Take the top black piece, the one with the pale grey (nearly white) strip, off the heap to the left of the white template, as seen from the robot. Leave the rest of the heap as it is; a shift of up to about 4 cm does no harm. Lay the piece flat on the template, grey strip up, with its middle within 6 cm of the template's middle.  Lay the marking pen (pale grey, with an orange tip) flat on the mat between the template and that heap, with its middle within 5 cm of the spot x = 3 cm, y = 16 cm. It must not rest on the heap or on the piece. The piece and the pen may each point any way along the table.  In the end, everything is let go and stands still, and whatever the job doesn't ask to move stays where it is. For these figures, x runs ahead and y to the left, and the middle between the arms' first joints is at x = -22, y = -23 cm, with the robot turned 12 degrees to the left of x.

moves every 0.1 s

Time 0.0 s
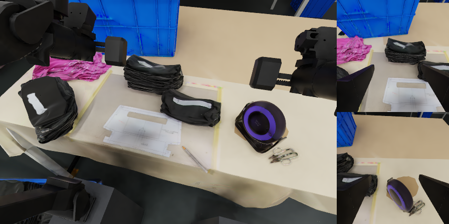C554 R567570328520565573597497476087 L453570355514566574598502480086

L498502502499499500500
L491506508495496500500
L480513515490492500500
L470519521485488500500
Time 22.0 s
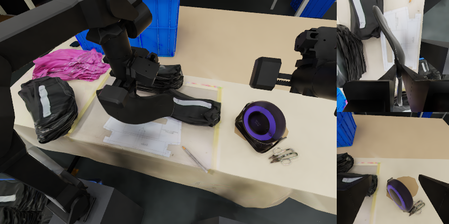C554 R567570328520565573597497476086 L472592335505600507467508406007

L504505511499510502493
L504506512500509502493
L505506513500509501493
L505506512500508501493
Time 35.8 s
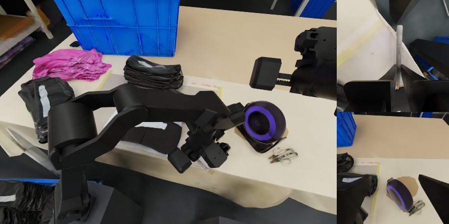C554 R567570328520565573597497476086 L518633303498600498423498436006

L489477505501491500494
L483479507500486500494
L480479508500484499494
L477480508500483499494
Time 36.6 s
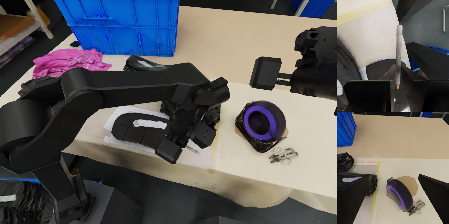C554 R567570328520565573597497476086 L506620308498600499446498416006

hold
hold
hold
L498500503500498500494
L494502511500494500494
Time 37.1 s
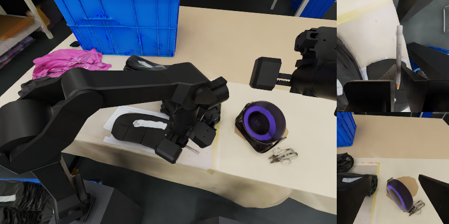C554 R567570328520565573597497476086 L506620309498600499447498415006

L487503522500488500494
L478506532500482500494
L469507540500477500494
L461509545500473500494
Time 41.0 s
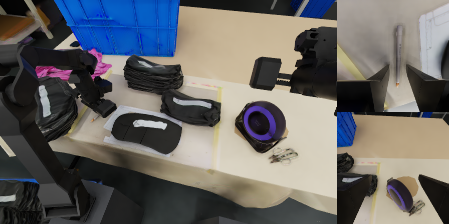C554 R567570328520565573597497476086 L428637349500600498579499439029

L503477497
L505463497
L506454495
L506458496
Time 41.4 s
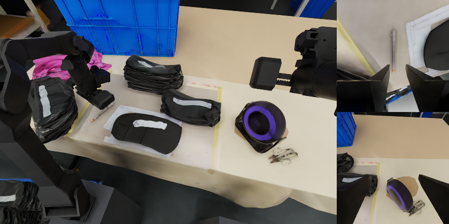C554 R567570328520565573597497476086 L430624349500600498579499439028

L504467496
L502483498
L500494499
hold
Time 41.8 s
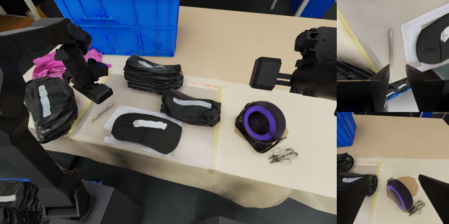C554 R567570328520565573597497476086 L431616348500600497579499439028

hold
hold
hold
hold
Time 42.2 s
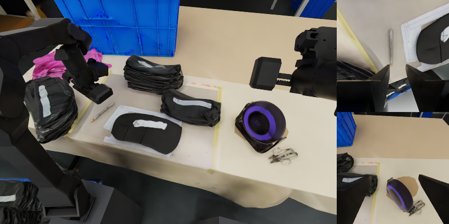C554 R567570328520565573597497476086 L431616348500600497579499439028

hold
hold
hold
hold
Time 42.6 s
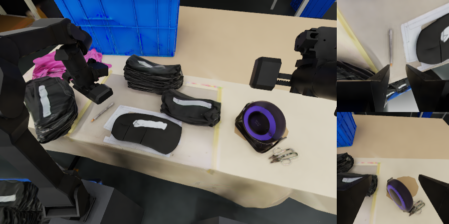C554 R567570328520565573597497476086 L431616348500600497579499439028

hold
hold
hold
hold
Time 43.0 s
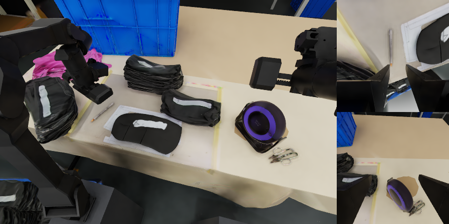C554 R567570328520565573597497476086 L431616348500600497579499439028

done
